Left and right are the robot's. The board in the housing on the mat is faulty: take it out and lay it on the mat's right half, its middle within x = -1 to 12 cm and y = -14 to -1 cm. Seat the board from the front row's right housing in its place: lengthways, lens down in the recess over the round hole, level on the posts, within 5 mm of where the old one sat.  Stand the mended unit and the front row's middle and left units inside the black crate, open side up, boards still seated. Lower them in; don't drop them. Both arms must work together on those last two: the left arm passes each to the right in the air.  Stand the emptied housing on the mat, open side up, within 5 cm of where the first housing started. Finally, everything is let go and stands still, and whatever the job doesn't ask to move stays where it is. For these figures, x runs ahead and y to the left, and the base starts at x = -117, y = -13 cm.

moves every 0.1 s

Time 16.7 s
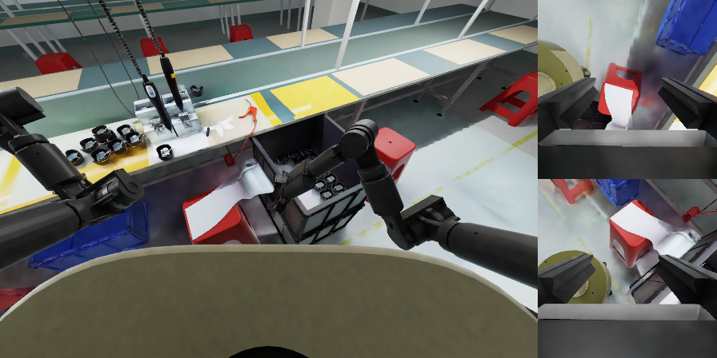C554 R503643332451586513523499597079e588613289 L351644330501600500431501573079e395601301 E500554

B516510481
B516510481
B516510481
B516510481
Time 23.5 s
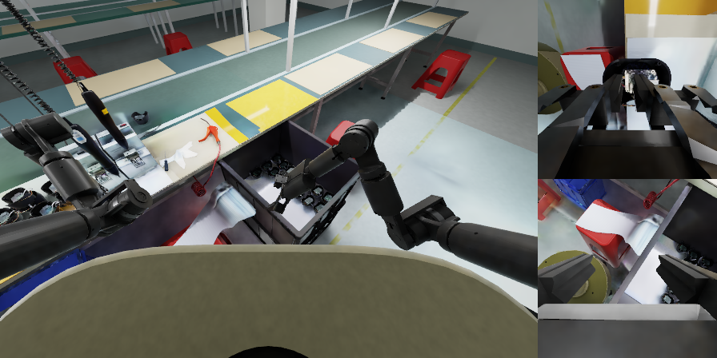C554 R500644331451586513523499597079e585614289 L348661331500600500433500574015e397608294 E500554

L500503500
L500503500
L500503500
L500500500
L500500500
L500500500
L500499500
hold
L500500500500500500495
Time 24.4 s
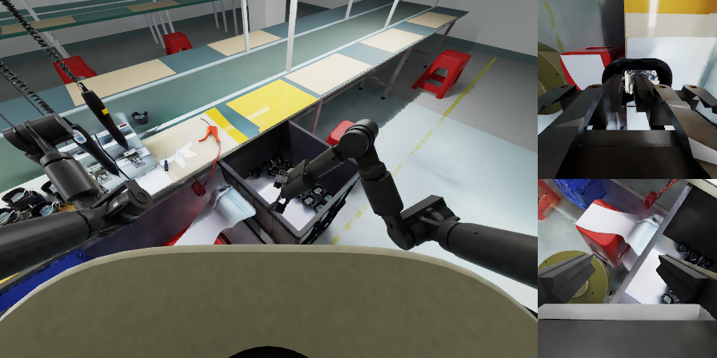C554 R500644331451586513523499597079e585614289 L348662331500600500433500574015e397608294 E500554

L500500500500500500495
L501500499500500500494
L500500500500500500495
L500501500500500500495
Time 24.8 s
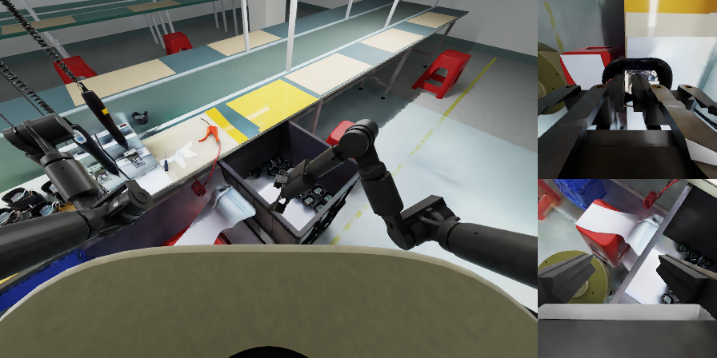C554 R500644331451586513523499597079e585614289 L349662331500600500433500574009e397608294 E500554

L500500500500500500495
L500500500500500500495
L500500500500500500506
hold
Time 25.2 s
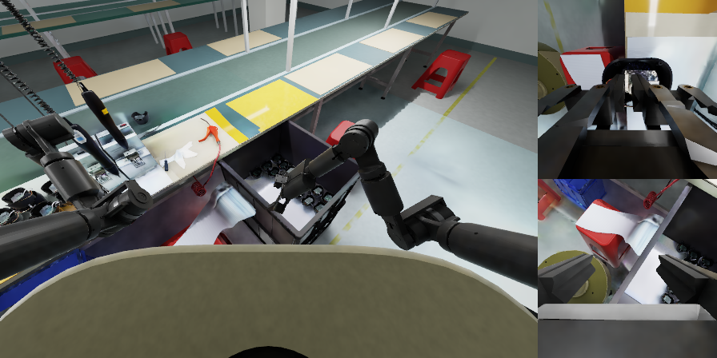C554 R500644331451586513523499597079e585614289 L349662331500600500433500574009e397608294 E500554

hold
hold
L500495500
L500489500
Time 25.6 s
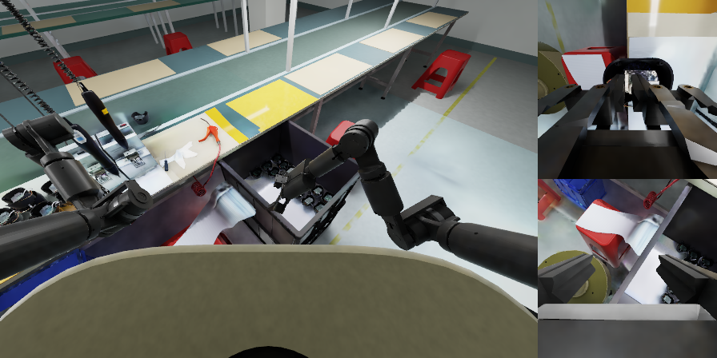C554 R500644331451586513523499597079e585614289 L349661331501600500433501574009e397607295 E500554

L501477501
L501466502
L510476519500504500500
L519488535500508500500
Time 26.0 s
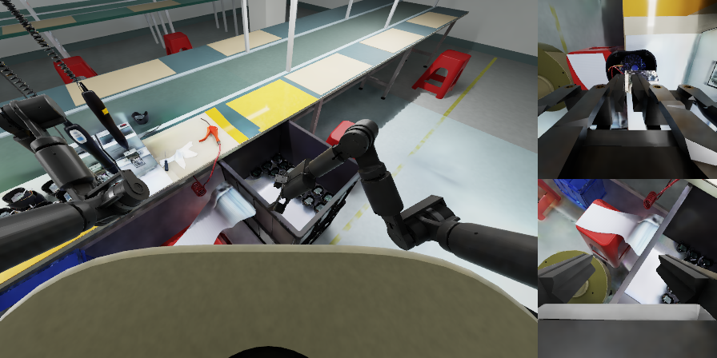C554 R500644331451586513523499597079e585614289 L352651336500600499436501577009e397601299 E500554

L527497546500511500500
L530504552500512500500
L527508547500512500500
L523510540501512500500
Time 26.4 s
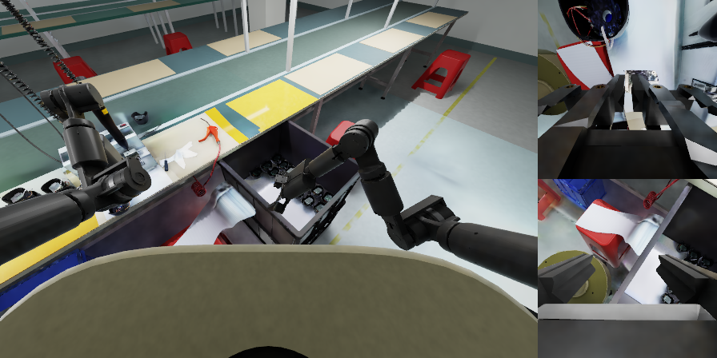C554 R500644331451586513523499597079e585614289 L363653356500600499451501587009e400594304 E500554

L514519525501507500500
L507528512
L503524505
L501516501
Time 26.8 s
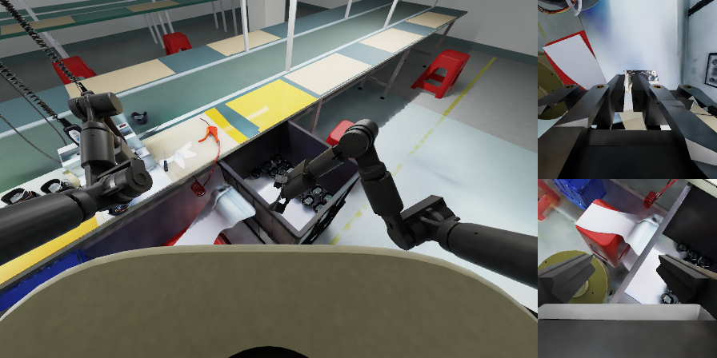C554 R500644331451586513523499597079e585614289 L366662362500600500455500589009e400594304 E500554

L500508500
L500502500
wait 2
L500502500
L500503499
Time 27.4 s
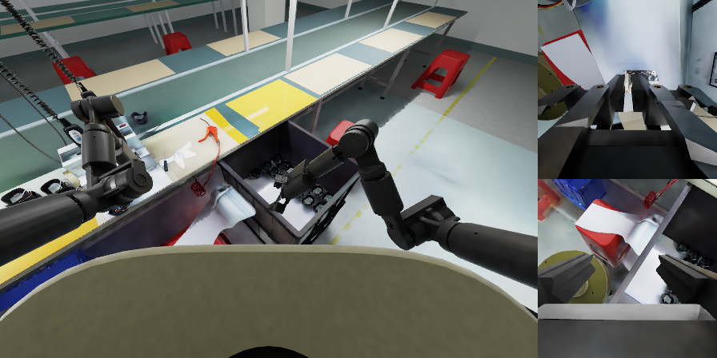C554 R500644331451586513523499597079e585614289 L367663362500600500455500589009e400595304 E500554

L500503500
L500503500
L500503500
L500503500
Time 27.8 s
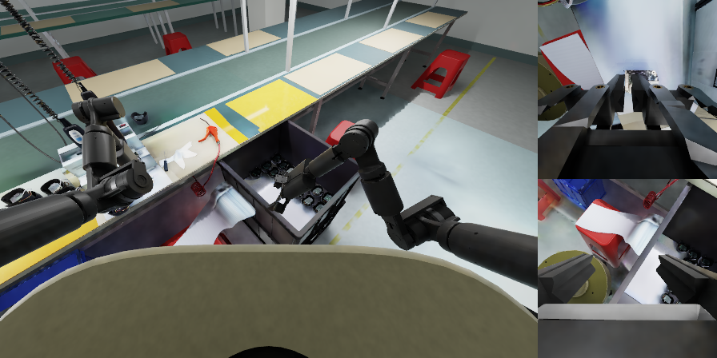C554 R500644331451586513523499597079e585614289 L367664362500600500455500589009e400595303 E500554

L500503500
L500503500
L500500500
L500500500
L500500500
L500499500
L500499499
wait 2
L500500500500500500514
